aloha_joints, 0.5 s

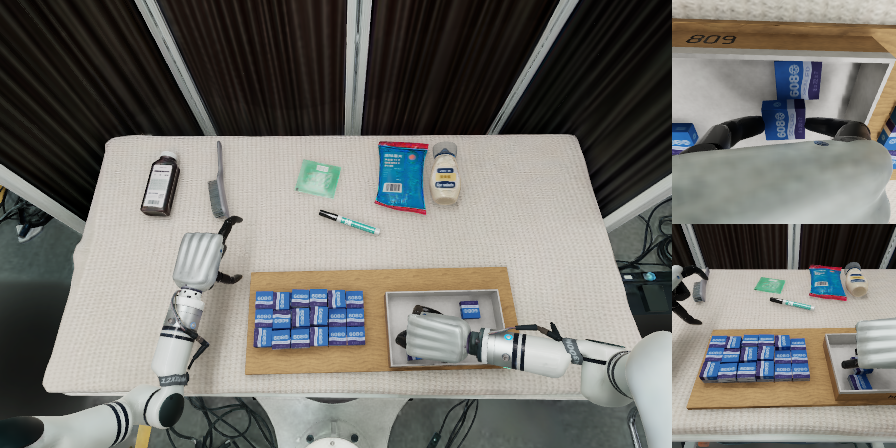R joints 54 -86 -26 -64 -115 72 -23, 326 -172 44, 26 2 -97, -6 100 1, 32, tips -3 97 119, -14 128 140, -19 78 87, -34 80 74, -52 78 70. L joints -30 -105 -13 -66 72 71 21, 480 196 90, 41 -56 -72, 85 -4 52, 105, tips 9 67 142, 20 161 140, 24 79 86, 38 78 74, 53 77 64. Camera 198 -2 873, 40 0 -92, 1 -100 0
[-0.530, -1.840, -0.229, -1.145, 1.257, 1.236, 0.372, 1.00, 0.009, 0.067, 0.142, 0.020, 0.161, 0.140, 0.024, 0.079, 0.086, 0.038, 0.078, 0.074, 0.053, 0.077, 0.064, 0.939, -1.494, -0.461, -1.116, -2.012, 1.256, -0.402, 0.30, -0.003, 0.097, 0.119, -0.014, 0.128, 0.140, -0.019, 0.078, 0.087, -0.034, 0.080, 0.074, -0.052, 0.078, 0.070]

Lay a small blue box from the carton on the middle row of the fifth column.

[-0.530, -1.840, -0.229, -1.145, 1.257, 1.236, 0.372, 1.00, 0.009, 0.067, 0.142, 0.020, 0.161, 0.140, 0.024, 0.079, 0.086, 0.038, 0.078, 0.074, 0.053, 0.077, 0.064, 1.080, -1.529, -0.304, -1.311, -1.865, 1.127, -0.463, 0.10, -0.003, 0.097, 0.119, -0.014, 0.128, 0.140, -0.019, 0.078, 0.087, -0.034, 0.080, 0.074, -0.052, 0.078, 0.070]
